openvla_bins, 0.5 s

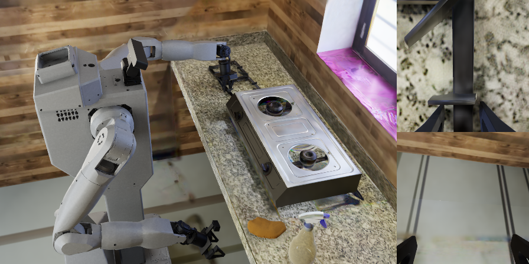R 88 493 1913, 77 42 47, 25 48 -84, 89. L 154 -228 2394, 13 92 38, -92 25 -30, 33. Base. Camera 1361, 0 -77 -64

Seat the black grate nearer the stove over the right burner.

128 128 128 128 128 128 253 129 128 129 128 128 126 0 128 128 128
